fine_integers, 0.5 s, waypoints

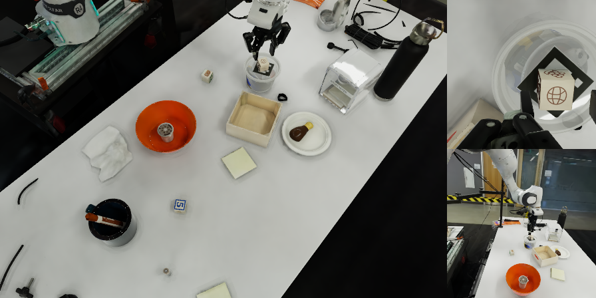R 579 222 132, 1 -1 -100, 58 81 0, 48. Camera 886 -445 903, -26 38 -89, 82 57 1
57915,22244,13239,9570,29797,-103,4799

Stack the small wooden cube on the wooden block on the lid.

45565,14745,8993,-384,31457,-7,4766
